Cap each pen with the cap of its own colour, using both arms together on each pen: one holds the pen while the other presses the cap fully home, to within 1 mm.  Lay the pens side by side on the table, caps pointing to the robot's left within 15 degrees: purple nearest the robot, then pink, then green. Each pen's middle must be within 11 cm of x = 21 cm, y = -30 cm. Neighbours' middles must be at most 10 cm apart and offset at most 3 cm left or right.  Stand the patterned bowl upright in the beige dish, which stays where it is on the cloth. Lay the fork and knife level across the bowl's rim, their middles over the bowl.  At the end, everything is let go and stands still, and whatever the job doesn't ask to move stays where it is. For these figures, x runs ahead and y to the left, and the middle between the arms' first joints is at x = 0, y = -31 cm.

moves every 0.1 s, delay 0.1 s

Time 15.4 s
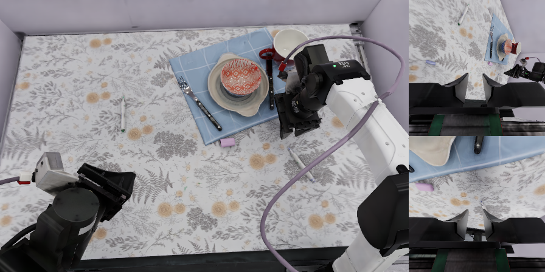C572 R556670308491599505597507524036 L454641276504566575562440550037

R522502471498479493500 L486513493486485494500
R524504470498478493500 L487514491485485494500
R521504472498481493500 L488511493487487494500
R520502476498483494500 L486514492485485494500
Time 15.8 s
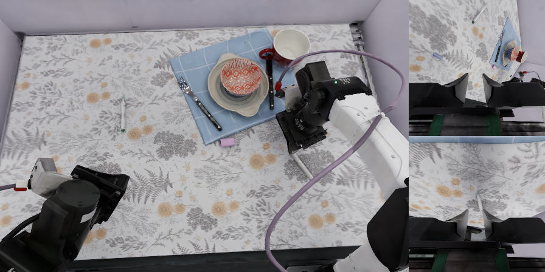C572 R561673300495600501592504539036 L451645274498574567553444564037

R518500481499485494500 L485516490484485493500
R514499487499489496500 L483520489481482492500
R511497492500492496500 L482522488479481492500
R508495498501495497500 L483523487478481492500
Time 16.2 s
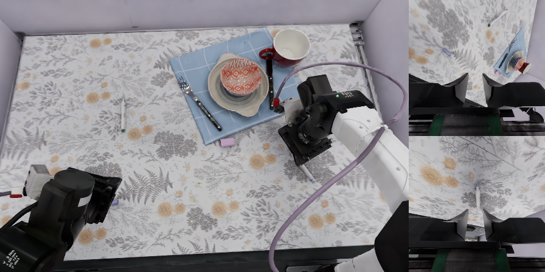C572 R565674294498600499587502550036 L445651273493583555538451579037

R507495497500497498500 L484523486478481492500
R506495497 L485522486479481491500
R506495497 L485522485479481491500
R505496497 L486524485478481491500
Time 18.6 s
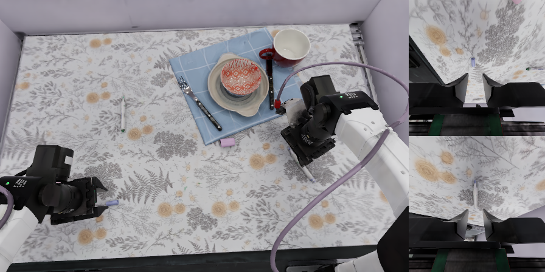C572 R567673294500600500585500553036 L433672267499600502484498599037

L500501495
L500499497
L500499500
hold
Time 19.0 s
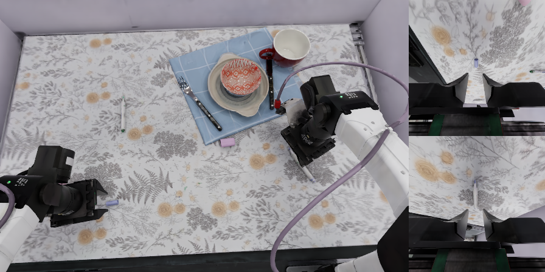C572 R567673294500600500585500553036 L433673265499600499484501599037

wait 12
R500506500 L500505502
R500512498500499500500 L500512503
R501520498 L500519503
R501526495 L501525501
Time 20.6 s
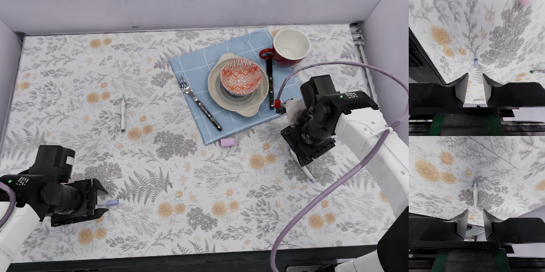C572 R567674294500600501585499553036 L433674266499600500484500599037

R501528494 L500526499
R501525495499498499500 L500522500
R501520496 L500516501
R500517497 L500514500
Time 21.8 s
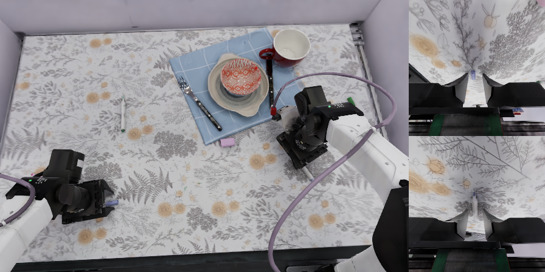C572 R567684294500600501585499553036 L434684267499600500484500599037

R501507493 L500506495
R501507493 L500506494
R501506493 L499505495
R501505495 L499504495
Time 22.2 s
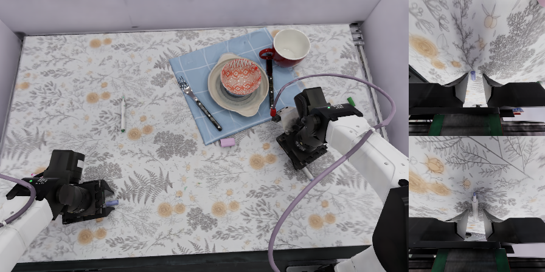C572 R567685293500600500584500554036 L434685267499600500484499599037

R501503497 L500504495
R501503497 L500504495
R501501497499499500464 L500501495499500500463
R501499497499499500464 L499499495499499500463
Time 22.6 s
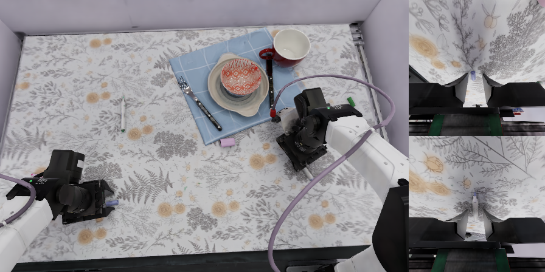C572 R567685293501600500584499554025 L434685267499600501483499599025

R500499497499500500476 L499499494499500500475
R498499497499500501490 L500499494499500500490
R498499498500500501490 L500499494499500500490
R499499498500500501490 L500499494499500500490
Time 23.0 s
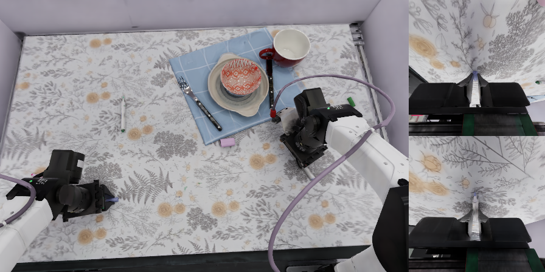C572 R567685293502600501584498554011 L434685267499600501483499599011

R499494498 L499493494
R498488498 L499488494
R495474497499499503490 L500479495501502499490
R491459496497499504490 L501472498504504498490
R480452494496498507490 L505469504508508497490
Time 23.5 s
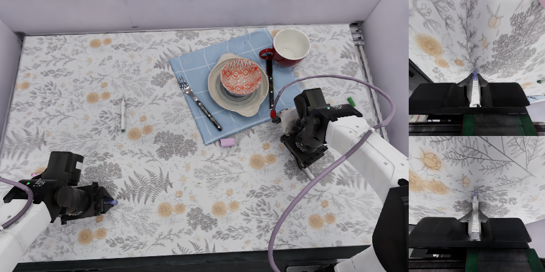C572 R568683292502600498584500555011 L434682265500600500484500599011

R468451492496498510490 L508468509511511496490
R460457484495498511490 L510471511512512496490
R453465477493498512490 L513474512513513495490
R450470477492499512490 L516475515514514495490
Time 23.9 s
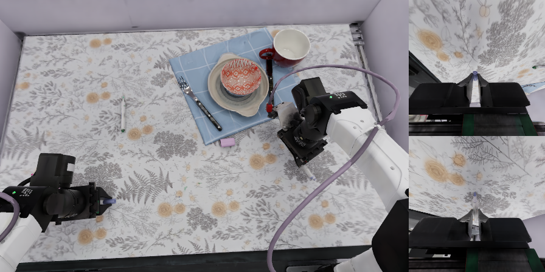C572 R559674291495600493581508558011 L435675266503599510492490599011

R450472478493500513490 L519475517515515495490
R449474480493501513490 L522477520516515494490
R448476479493501513490 L524477524517515494490
R448477479493501513490 L524477526518515494490
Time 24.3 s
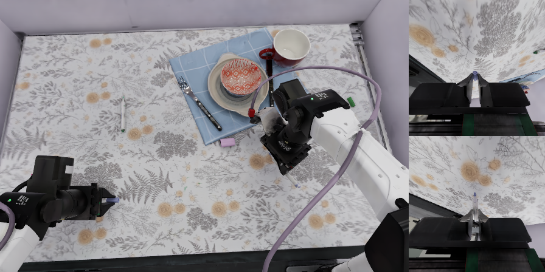C572 R548670286488598487578518560011 L439672267508598516502483599011

R447479479492501513490 L526477527519515494490
R447480480491502513490 L526477528520515493490
R447481480491502513490 L527477529521515493490
R447482480490502513490 L527478528521515493490
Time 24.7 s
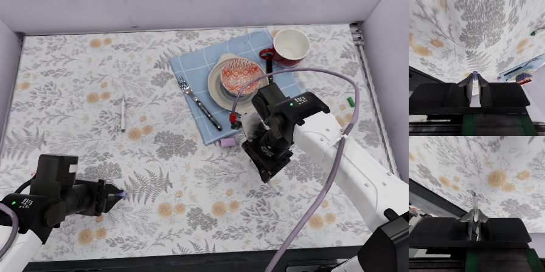C572 R533667280478596480574529561011 L445669272516595528514470594011

R447483478489501513490 L528480527520516493490
R447482479489501513490 L528481525520515493490
R446482480489501513490 L528482524519515493490
R446482480489501513490 L529484523519516493490
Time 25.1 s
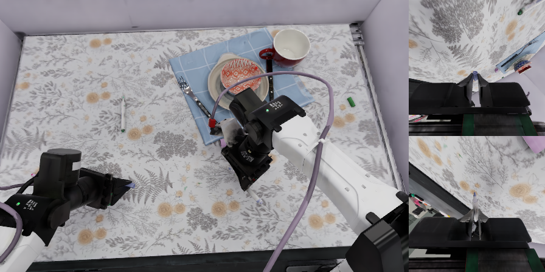C572 R519665274470592473569540560011 L451666278524589538523456587011

R446481480489501513490 L528486522518516493490
R446481482489501513490 L529487521518516493490
R444481486490501513490 L530488520518516493490
R444481489490501513490 L530486520519516493490
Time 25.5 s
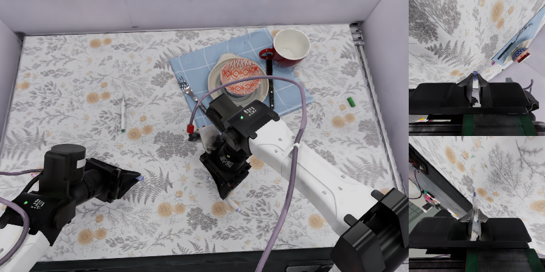C572 R507663269465587466564549559011 L456664282532583545530446579011

R450483498491501513490 L534484520521517493490
R458484504491501512490 L535483521522518492490
R469485507493502509490 L531484518519516493490
R480486502494502507490 L529484514518515493490
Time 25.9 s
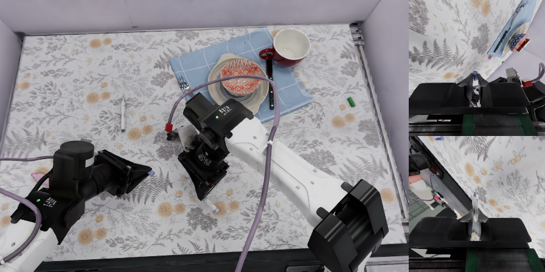C572 R493662271457581460559558556011 L464663286544575550538434565011

R490485496494502505490 L527484510517513494490
R493485493495501504490 L527485507517513494490
R494485494495501503490 L524487506515511494490
R493486495496501503490 L520487507513509495490
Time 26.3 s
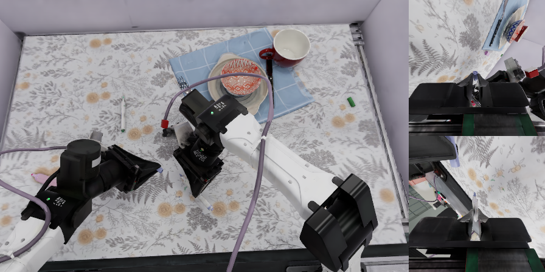C572 R492662271457580459558560555011 L469662287551568553541427555011

R493486495496501504490 L518488504512508495490
R494489495497501503490 L517488502512508495490
R496493495497501502490 L516489499511508496490
R498495497 L515489498511508496490
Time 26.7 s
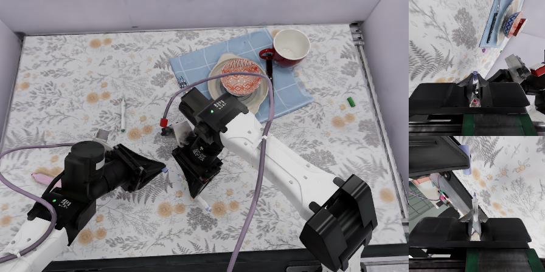C572 R491660270454578457558563552011 L471662287554565553542424550011

R498497499 L513486500511507496490
R499498500 L511486502510505496490
L509485504509504496490
L509484504509504497490
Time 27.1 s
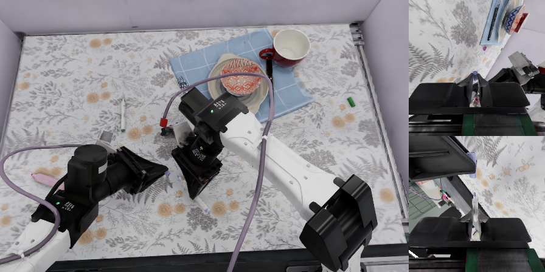C572 R490659269454577456557564551011 L472663286556564553543423547011

L509484504508504497490
L509485503508504497490
L508486504507503497490
L506488504506502498490
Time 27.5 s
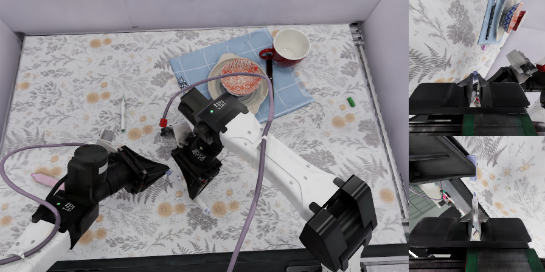C572 R490659269454577456557564551011 L473661286558561554543421544011

L503493503504501499490
L501497502
hold
hold
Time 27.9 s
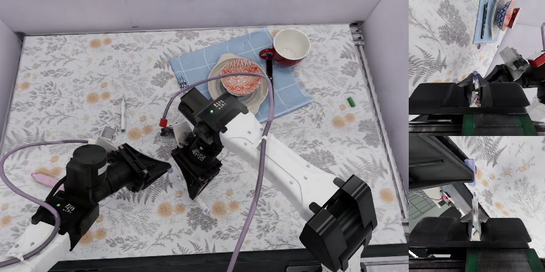C572 R490659269454577456557564551011 L475659287559558556542418539011

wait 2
L502500498
L505500497
L507500495
L507501496
L502501499
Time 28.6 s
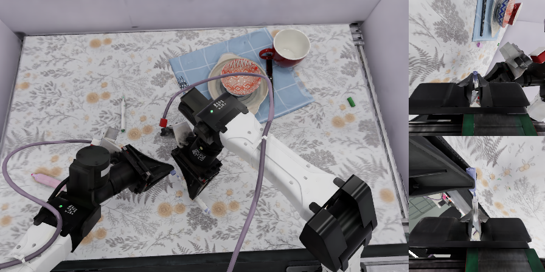C572 R490659269454577456557564551011 L477658285561558555543418538011

L499502501499496500490
L497503503498496500490
L497503503498496500490
L497503502498496500490
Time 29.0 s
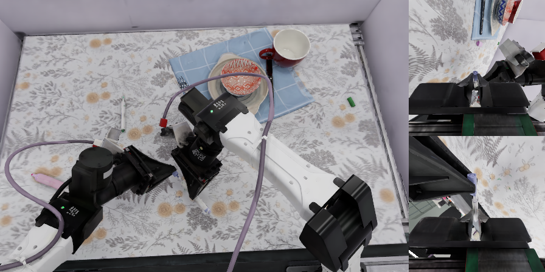C572 R490659269454577456557564551011 L478658285561557554544418537011

L497503502498496500490
L497503502499497500490
L498503501
L498503500
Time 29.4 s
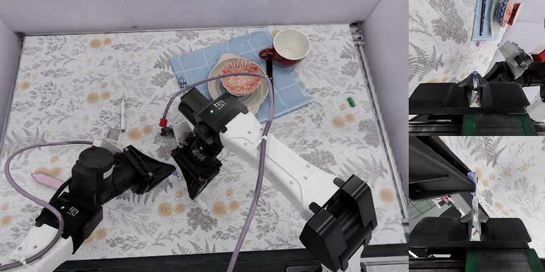C572 R490659269454577456557564552011 L477658285560558555543418539011

L499502500
hold
hold
hold
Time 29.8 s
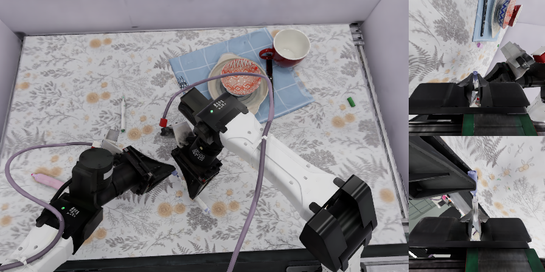C572 R490659270454577457557563552011 L477659285559558556542419540011

L502500498
L504500496500502500490
L506500495
L508500493500504500490
L509500492500504500490
L507500494500503500490
L505500496
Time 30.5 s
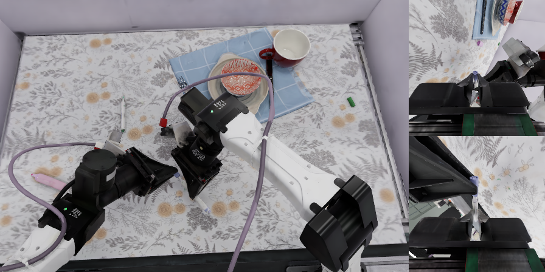C572 R490659270454577457557563552011 L479659284561558554544419538011

L502500497
L502500498
L502500498
L502500498
L502500498
L502500498
L501500498
hold
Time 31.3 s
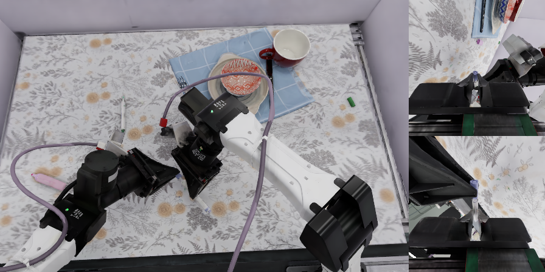C572 R491659270454578457558563552011 L480659283561558554544418538011

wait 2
R499500500 L500500498499498500490
R498500501 L501500497499496500490
R494500506502500502490 L504501492498498499490
R491500512504500504490 L506502488497501498490
R485500521508500507490 L509503481494506497490
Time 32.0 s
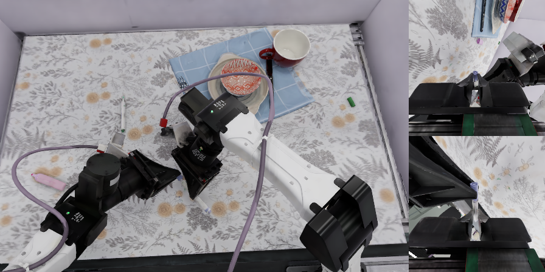C572 R491659269454577456558563552011 L480659282560558555543418539011

R480499530513501510490 L514504473492510496490
R474499539517501514490 L518505462489515495490
R468498548521501518490 L522507452486520494490
R468498545520501517490 L520507455487519494490
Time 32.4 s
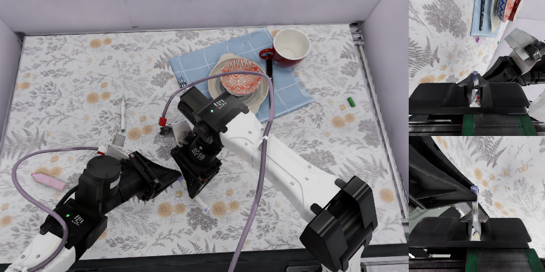C572 R490658270454578457557563552011 L481658282561557555542418539011

R468498545520501517490 L519507456487519494490
R470499541519501516490 L518507459488517495490
R473500538517500514490 L516507463489516496490
R477501531514500512490 L513507470491512497490
R481501526511500510490 L511507476492510497490
R483502521509500508490 L509506480493508498490
R484502521509500508490 L509506481494508498490
R486502518507500506490 L507506484494506499490
R488502515506500505490 L506506487495505499490
R490502513505500504490 L504505489496504499490
R492503511504500503490 L503505492497503500490
R494503509503500502490 L502505494497502500490
R495503506501500501490 L501505497498501501490
R495503506 L500505497
R495503506 L501505497
R496503506 L501504497
R496503506 L501504497
R495503506 L501504497
R495503506 L501504497
R496503506 L501504497
R496503506 L501505497
R496503505 L501504496
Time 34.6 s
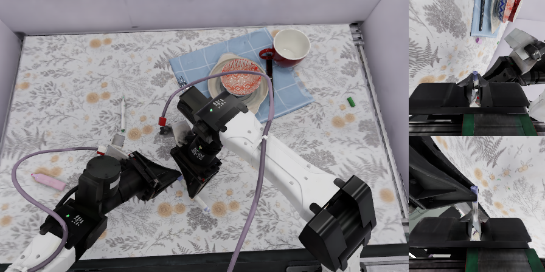C572 R490658270454578457558563552011 L481658282560557556542418539011

R496503505 L501504496
R497502504 L501504496
R497502504 L502503496
R497501504 L502502496
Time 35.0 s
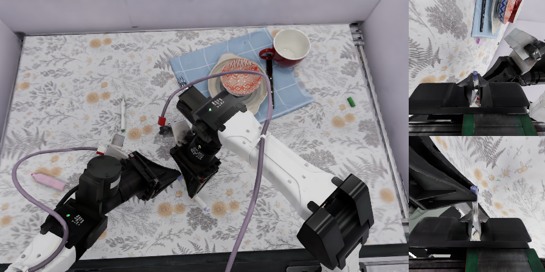C572 R490659270454578457558563552011 L481659282560558556542418539011

R497500503 L502501496
R497500503502500502490 L502501496
R497499503502500502490 L502500496
R497499503502500502490 L502500496
R499499500501500501490 L500500499500500499537
R501499497500500500490 L498499502501499500537
R502499497 L498499503501499500533
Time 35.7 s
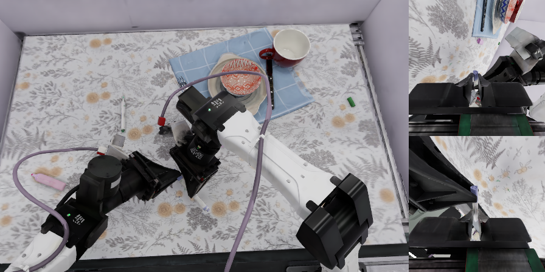C572 R488659272452578459556563554011 L481660280561560552544420541044

R508498490495500497490 L495497510503496500500
R508498489495500496490 L493490510505496499500
R509498489495500496490 L490486508506495499500
R509498488495500496490 L484480504506495500500
